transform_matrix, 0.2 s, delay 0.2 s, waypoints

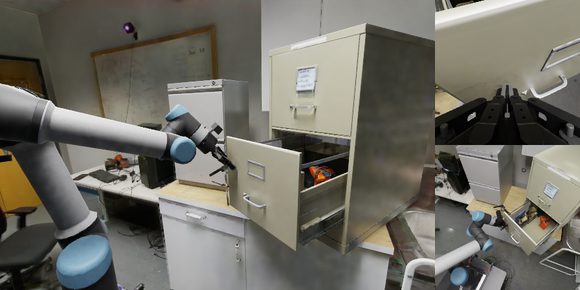R 481 -167 329, 42 -53 -74, -78 -63 0, 1. Camera -202 -540 591, 82 52 -22, 52 -85 -5
matrix: 0.462 -0.780 0.422 0.481 -0.575 -0.626 -0.527 -0.167 0.675 0.001 -0.738 0.329; gripper: 0.001

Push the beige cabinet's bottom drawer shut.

matrix: 0.465 -0.774 0.430 0.507 -0.570 -0.633 -0.524 -0.180 0.678 -0.002 -0.735 0.329; gripper: 0.000
